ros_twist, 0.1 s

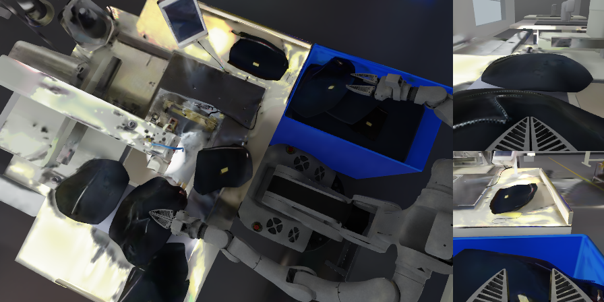R 329 -547 66, 90 0 -44, -1 -100 -1, 47. L 882 355 67, 93 12 -34, 13 -99 1, 0. Camera 617 174 1462, 7 -14 -99, -91 -42 0

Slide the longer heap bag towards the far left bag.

right_twist: {linear: {x: 0.052, y: 0.025, z: 0.012}, angular: {x: 0.00, y: 0.00, z: 0.00}}
right_gripper: {position: 0.048}
left_twist: {linear: {x: -0.017, y: 0.000, z: 0.000}, angular: {x: 0.00, y: 0.00, z: 0.00}}
left_gripper: {position: 0.000}
